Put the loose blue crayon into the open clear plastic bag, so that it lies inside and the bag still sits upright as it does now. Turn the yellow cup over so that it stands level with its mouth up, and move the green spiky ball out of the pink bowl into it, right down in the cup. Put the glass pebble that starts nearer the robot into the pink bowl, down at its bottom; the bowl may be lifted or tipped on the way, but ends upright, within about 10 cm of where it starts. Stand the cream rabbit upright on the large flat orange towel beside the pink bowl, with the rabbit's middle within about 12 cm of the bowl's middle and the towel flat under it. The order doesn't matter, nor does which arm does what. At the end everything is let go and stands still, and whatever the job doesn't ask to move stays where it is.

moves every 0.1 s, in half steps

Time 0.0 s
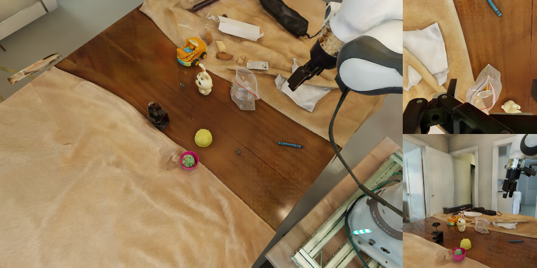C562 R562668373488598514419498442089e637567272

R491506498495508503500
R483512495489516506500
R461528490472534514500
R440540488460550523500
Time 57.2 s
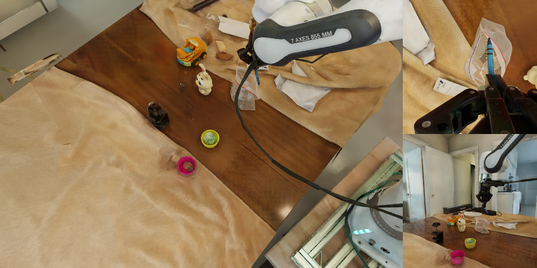C562 R534684402498599513403502475007e600566310

R464532583516534509494
R476540560511520502494
R484530540506510499494
R488516531504504499494
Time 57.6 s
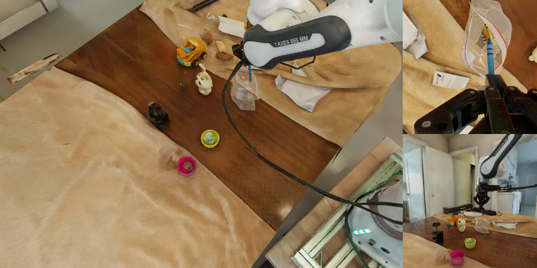C562 R531689408497598518401500485007e592568311

R489506525
R490500520
R492498518
R492498518
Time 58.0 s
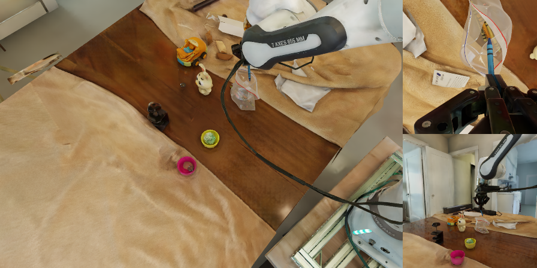C562 R531689410497598518401499486007e591569311

R493500516
R494502511
R497502507
hold
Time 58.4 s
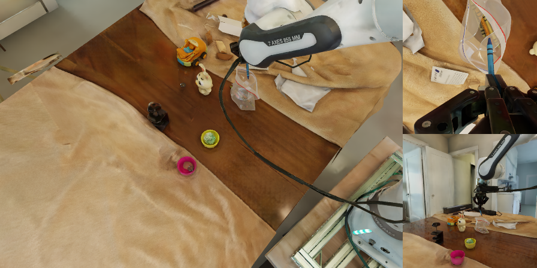C562 R530689411497598519401500487007e589569312

hold
hold
R502498498
R501498496
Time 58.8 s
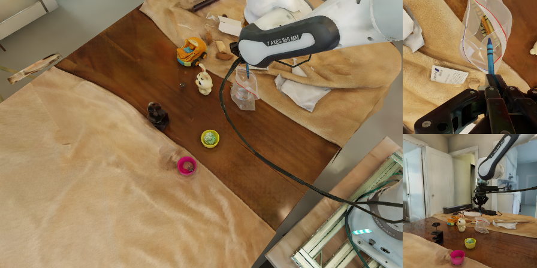C562 R530689412497598519401500486007e589570312

R501498496
R501498496
R501498496
R501498496
R501498496
R501498496
R501498496
R501498496
R501498496
R501498496
R501498496
R501504496
R504512497
R504528497500496500494
R504546499500492500494
R505562503502492500494
R504576511504492499494
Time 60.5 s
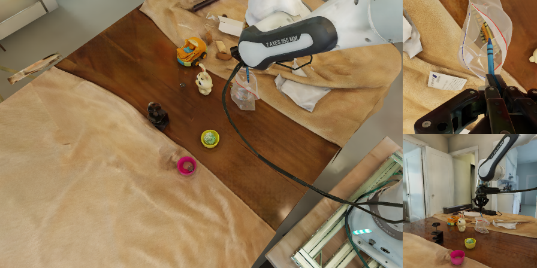C562 R530693410496598517401499483007e588570313

R505584513505494497494
R505588515505496497494
R504580511505498497494
R506572507
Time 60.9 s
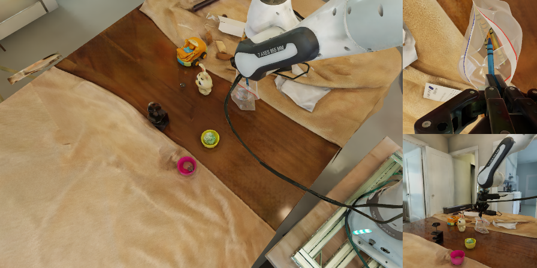C562 R531703409496599517402499481007e583573315

R509560502
R510550498
R510538498
R508528500
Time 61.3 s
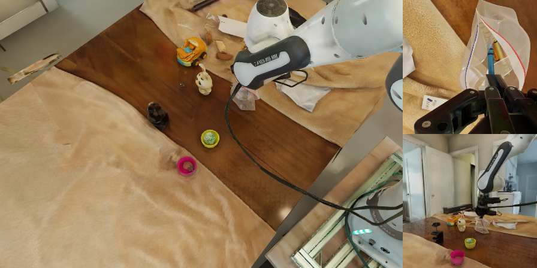C562 R532709407497599517402500481007e580575316

R505520505
R504516509
R504514509504500501514
R504514509504500501507
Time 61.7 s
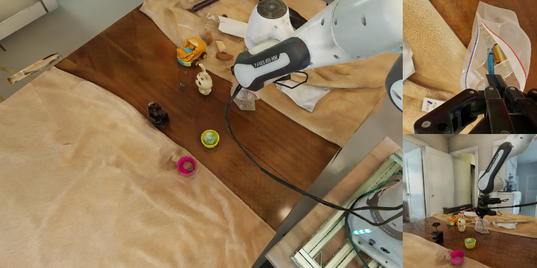C562 R532709407497598517402500481012e580575316

R504514509504500501507
R504514509
R503510505
R501506504
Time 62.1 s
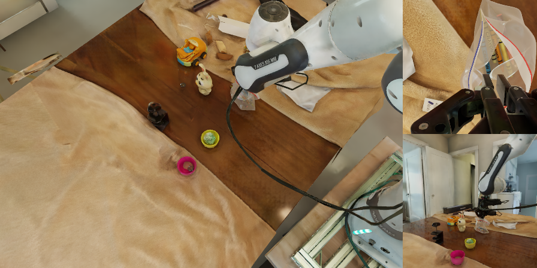C562 R532711408496598519402500481014e579576316

hold
hold
hold
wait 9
R498486500
